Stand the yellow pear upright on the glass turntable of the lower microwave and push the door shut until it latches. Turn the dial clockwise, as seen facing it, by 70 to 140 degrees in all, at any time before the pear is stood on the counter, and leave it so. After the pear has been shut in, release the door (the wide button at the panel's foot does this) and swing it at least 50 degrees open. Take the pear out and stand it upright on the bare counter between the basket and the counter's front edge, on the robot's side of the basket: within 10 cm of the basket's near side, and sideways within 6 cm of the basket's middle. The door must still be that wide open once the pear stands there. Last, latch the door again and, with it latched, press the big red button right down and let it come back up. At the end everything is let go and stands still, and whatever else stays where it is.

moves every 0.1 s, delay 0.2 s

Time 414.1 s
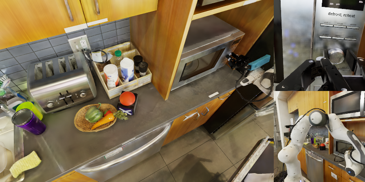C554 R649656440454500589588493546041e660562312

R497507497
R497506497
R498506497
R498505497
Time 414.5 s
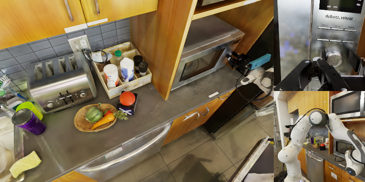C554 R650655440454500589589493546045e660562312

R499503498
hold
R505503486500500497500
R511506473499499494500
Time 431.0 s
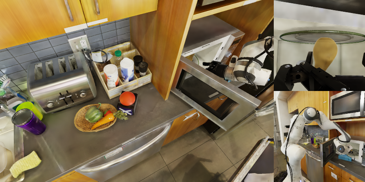C554 R596664420436540566428499430086e626553298

R480516537500507499500
R484514532500505498500
R484513532500503498500
R485512530
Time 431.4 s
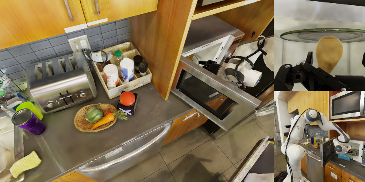C554 R591665426442538572422499437086e623556301

R485510530
R488509524
R488509522
R489509520
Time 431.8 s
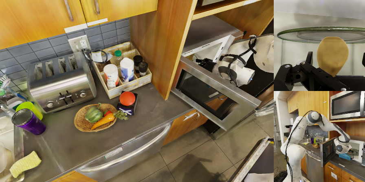C554 R587667431443538573421500438086e619559304

R489508519
R489508519
R489508518
R489509518
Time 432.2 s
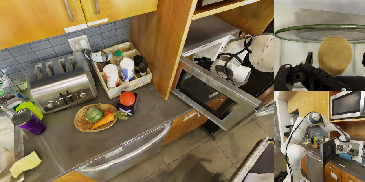C554 R585667434443539573421501438086e617561305

R490509517
R491509515
R493508513
R494508511
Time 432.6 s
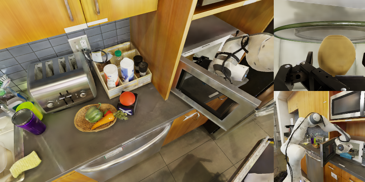C554 R583667437443539573421501438086e616562306

R494508509
R495507509
R495507509
R495507508
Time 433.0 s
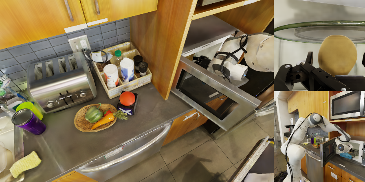C554 R583667438443539573421501438086e616563307

R496506505
R498503503
hold
R502498501
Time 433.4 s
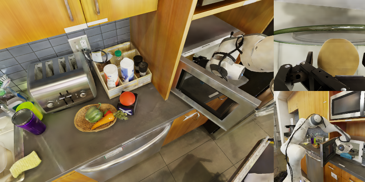C554 R581669439444539573421500439086e614565308

R503497500
R502498499
R501499498
R499499497
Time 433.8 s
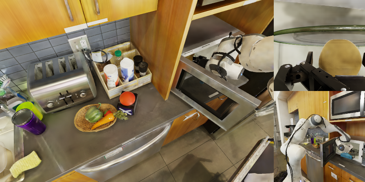C554 R582669440444540573421500439086e613566309

R499499497
R499499497
R500499498
R500499498
R500499498
R500499498
R500499498
R500499498
R500499498
R500499498
R500499498500500500460
R500499498500500500460
R500499499500500500460
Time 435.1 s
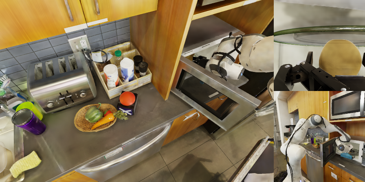C554 R582669440444540573421500439085e613566309

R499499499500500500460
R499500500500500500460
R499500500500500500460
R500500500500500500460
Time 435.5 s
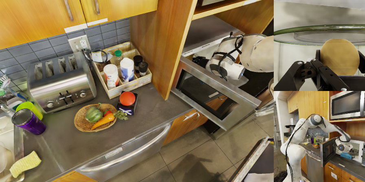C554 R582669439444540573421500439062e613565308

R500500500500500500460
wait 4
R502488499
R503475497
R511475484499496499490
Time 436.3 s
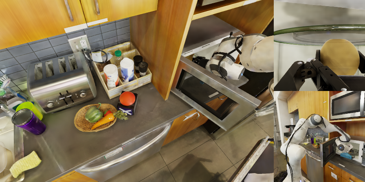C554 R582669439444540573421500439062e614565308

R518479471499492499490
R520488469498492499490
R524493465498490500490
R525495461498489501490
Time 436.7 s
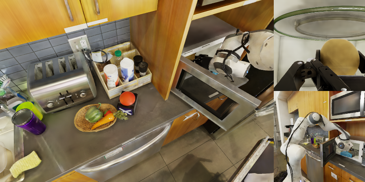C554 R584663436443541571422501437062e617561305

R525497460498488501490
R526492459496489502490
R526487458494489502490
R523483460493490502490
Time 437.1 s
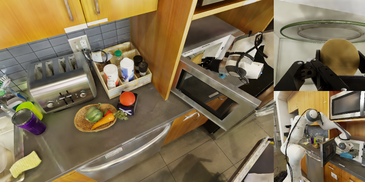C554 R593663427438544565428502430062e624555300

R523471461488491502490
R523462461483492501490
R522454466479495501490
R522449471477498500490
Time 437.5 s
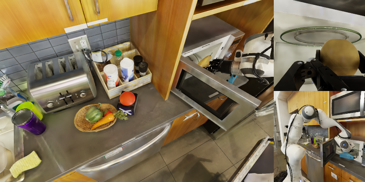C554 R601659416433550554435496424062e632549293

R520449474476500499490
R520452475476501498490
R514468482482502499490
R509483490489501500490
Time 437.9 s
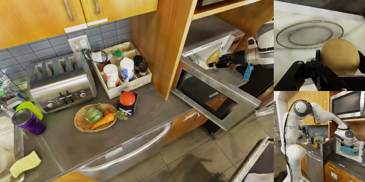C554 R607645408432562539439481423062e642544282

R506496495493501501490
R505505497494500500490
R504507497495500500490
R504506498495499499490
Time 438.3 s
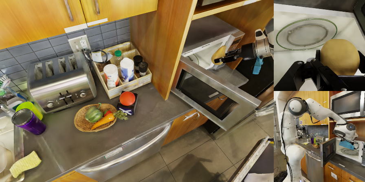C554 R609637405433565535437475426062e648542276

R504505500497499499490
R504504502
R502502504
R501500504
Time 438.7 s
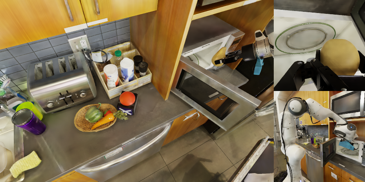C554 R609638403433567532438472427062e648542277

R500499504
R500498503
R500499502
hold
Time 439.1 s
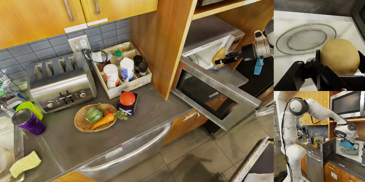C554 R610639404433567532438472427062e647543277

hold
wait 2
R490483485496501497490
R481467472492501493490
R471449460490502491490
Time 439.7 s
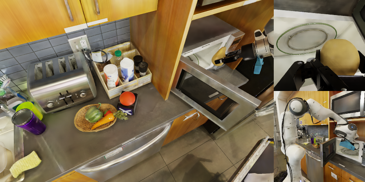C554 R610639404434568531437472427062e647543277

R465437454490503490490
R466435450491504490490
R469439446490503491490
R469446444489504490490
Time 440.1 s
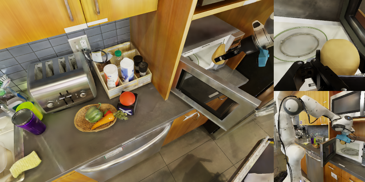C554 R603627395443579522434471431062e652541268

R468450444489504489490
R467462451491505489490
R467472457492506489490
R469481461493507489490
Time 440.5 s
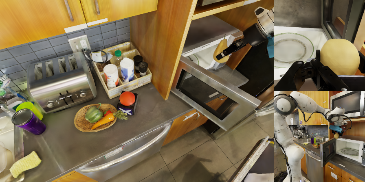C554 R593610379454587514428472437062e656541256

R478489473496505492490
R477495474497505492490
R475499473497506492490
R469501468497508491490
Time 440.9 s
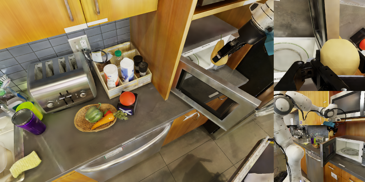C554 R585605368464593510421476443062e655541251

R474500474498506493490
R473503474499506493490
R473508474499507492490
R470512471499508491490
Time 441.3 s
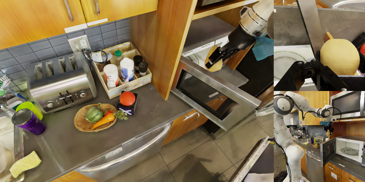C554 R577606360474596509415481450062e653541250

R475511476500506493490
R473515477501506493490
R472517478502506493490
R467520476502506493490
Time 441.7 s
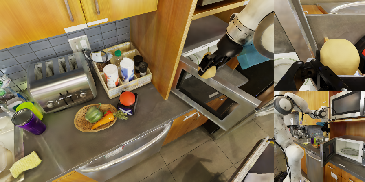C554 R569608352483598510410488457062e651541249

R473517481502504495490
R470517482503503496490
R467517483505503496490
R461518481506503496490
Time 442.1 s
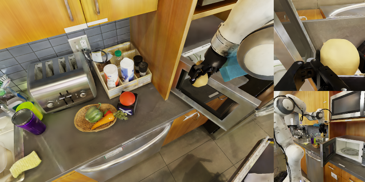C554 R561613345491599511407496463062e648541249

R467515485506502498490
R464515486507500499490
R461515487508499500490e492499508
R456516485509499500490e490499510
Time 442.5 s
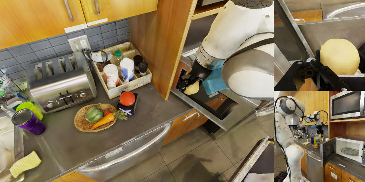C554 R553618339497599515406502466062e644541250

R463514486507499500490
R459514485508497501490
R456513487510496502490
R450513486512495502490
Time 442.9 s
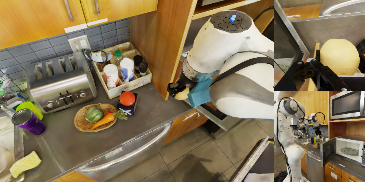C554 R544622336499597523406506467062e642541252

R458511486509495502490
R456511486509494503490
R453510487510493503490
R448511487512493503490
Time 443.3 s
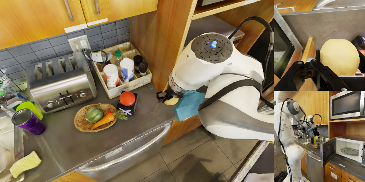C554 R534625332498595533407510466062e638541255

R456510487509494503490
R454511485509493503490
R452511486510493504490
R446512484511492504490
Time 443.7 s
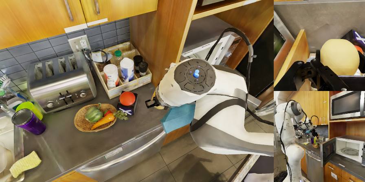C554 R523628330496590543408513463062e633541258

R455511484508493503490
R453513482507493504490
R451514482508492504490
R446516480509492505490
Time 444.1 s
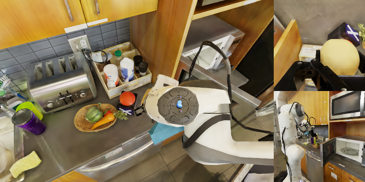C554 R513631328492584553409516461062e628542263

R455515480506493504490
R455518479506493505490
R454519479507493506490
R450521476508493507490
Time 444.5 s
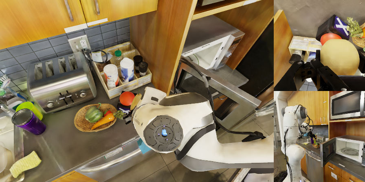C554 R501634325486578561411517459062e622545269

R459518476505494505490
R460521475505495505490
R459521476506495507490
R455524474507495508490
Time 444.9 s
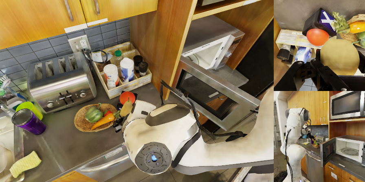C554 R491639322479571567411514456062e615548274

R464521476505495506490
R463524475505495506490
R462525475505495508490
R458527473506495510490
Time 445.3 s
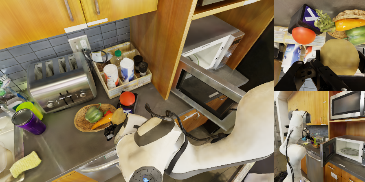C554 R481645318471564571411510455062e607552278

R466524475504496507490
R468529476505496506490
R468533477505495507490
R466538476506495508490
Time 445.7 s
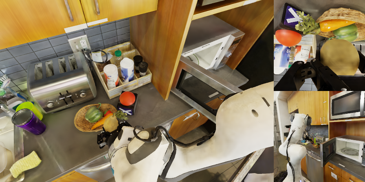C554 R472651314464556574412505454062e599558280

R474533478504496505490
R480537481504496504490
R485540484505496503490
R488542486505496503490
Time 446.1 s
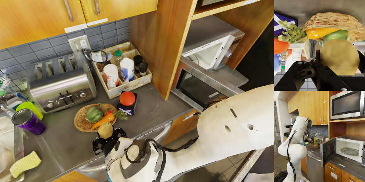C554 R465660311458548577412500452062e591565280

R491544486504497501490
R492540485503497501490
R493534485503497500490
R493524485502497500490
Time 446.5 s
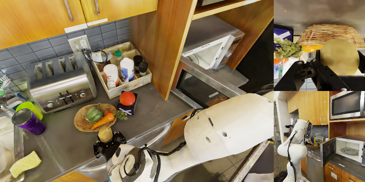C554 R463671312456542579412499452062e585571281

R494520485501497499490
R495517485501497499490
R495516485501497499490
R496515485501497499490
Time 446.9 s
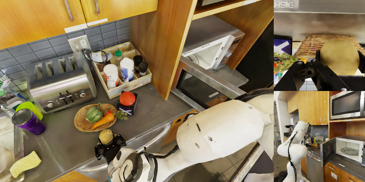C554 R463678312455540580412499452062e581576281

R496515484500497499490
R497515484500497498490
R497515484500496498490
R497515484500496498490
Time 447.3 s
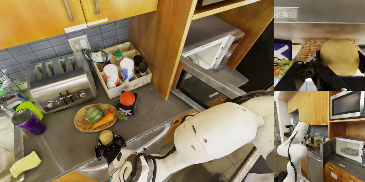C554 R462681312455539581412498452062e580578281

R497512484500497498490
R497509484500497498490
R496506483500497498490
R496505483500497498490
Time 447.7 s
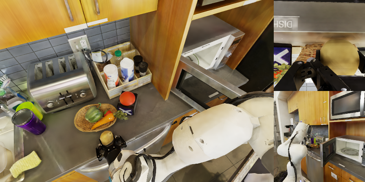C554 R462684312455539581412499452062e579579281

R497505484500497498490
R498506484500497498490
R498505486500497498490
R499504490
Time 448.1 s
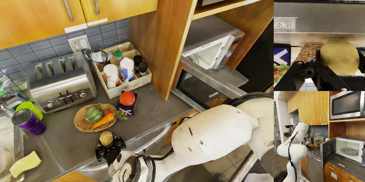C554 R462684311455538580413499451062e579580281

R501504494
R502504498
R502504499
R502504500
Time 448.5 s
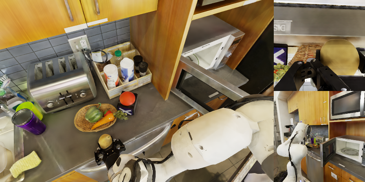C554 R461684308453538580414499450062e578580279

R502504500
R502503500
R502503500
R502503500
R502503500
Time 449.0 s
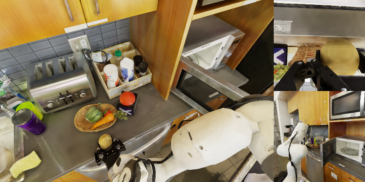C554 R461685308453538580414500449062e578580279

R503503500498500499524
R503502500498500500524
R503502500499500500524
R502500501499501500518
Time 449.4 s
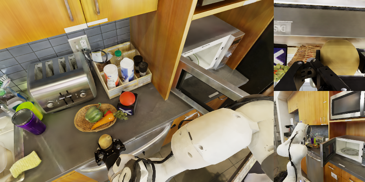C554 R461685308453539579414500449065e578580279

R501496502500501501509
R499494502
R499494501
R499494501
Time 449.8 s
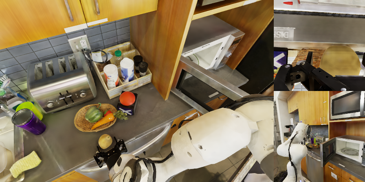C554 R462687308453540579414501449086e578580279

R499494500
R499494500
R499496500
hold
R507493488
R514487477
